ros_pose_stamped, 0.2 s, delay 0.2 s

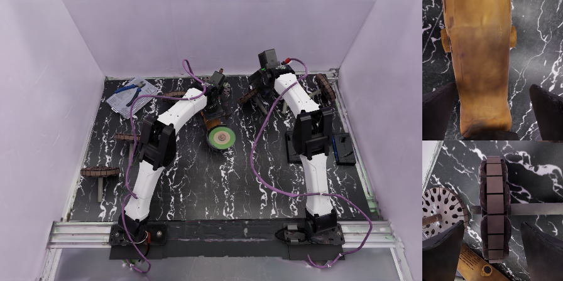R 572 -151 108, 59 -2 -81, -66 -58 -47, 66. L 443 29 66, 35 -4 -94, 32 -93 16, 86. Camera -175 19 951, 51 3 -86, 0 -100 -3
right_pose: {position: {x: 0.5724, y: -0.1508, z: 0.1076}, orientation: {x: -0.845, y: 0.437, z: -0.279, w: 0.134}}
right_gripper: {position: 0.0661}
left_pose: {position: {x: 0.4430, y: 0.0285, z: 0.0659}, orientation: {x: 0.968, y: 0.175, z: 0.172, w: 0.051}}
left_gripper: {position: 0.0855}

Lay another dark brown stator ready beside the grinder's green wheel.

right_pose: {position: {x: 0.5782, y: -0.1536, z: 0.0978}, orientation: {x: -0.846, y: 0.434, z: -0.281, w: 0.134}}
right_gripper: {position: 0.0652}
left_pose: {position: {x: 0.4439, y: 0.0323, z: 0.0339}, orientation: {x: 0.972, y: 0.169, z: 0.158, w: 0.036}}
left_gripper: {position: 0.0858}
